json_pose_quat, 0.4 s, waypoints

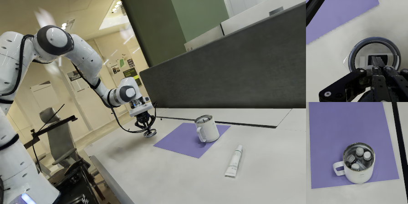R 573 204 57, -2 1 -100, -90 44 2, 3. Camera 180 -693 407, 48 86 -19, 77 -51 -39
{"arm": {"position": [0.573, 0.204, 0.057], "rotation": [0.007, 0.528, -0.849, -0.008], "gripper": 0.003}}

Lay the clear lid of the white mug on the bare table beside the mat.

{"arm": {"position": [0.573, 0.216, 0.036], "rotation": [0.002, 0.524, -0.852, -0.001], "gripper": 0.000}}
